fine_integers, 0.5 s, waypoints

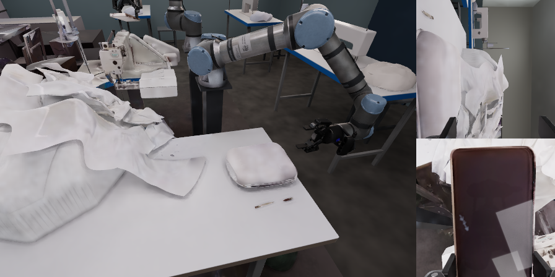R 382 46 406, 6 31 -95, 94 -33 -5, 81. L -237 777 96, 100 5 7, -7 0 100, 88. Camera 251 1348 616, -17 -77 -62, -98 21 0
38213,4636,40619,-23769,-16634,-3293,8103,-23676,77671,9581,11364,11973,12774,8760

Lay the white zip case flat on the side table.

35309,21681,41403,-19859,-19762,-4369,4143,-23665,77664,9554,11344,11954,12789,8760
